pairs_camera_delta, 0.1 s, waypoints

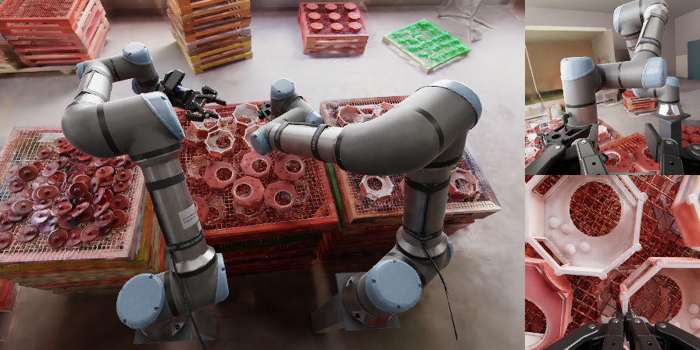R 72 -113 1143, 4 49 87, 80 -54 27, 5. L -141 -216 943, 92 32 -21, -38 84 -38, 55. Camera 954, 0 -53 -85

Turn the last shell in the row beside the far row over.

R: position x=+2 y=+4 z=+7 rotation rx=-0.1 ry=+0.2 rz=-0.1 grip=-5 | L: position x=+1 y=+0 z=+0 rotation rx=+0.1 ry=+0.3 rz=+0.6
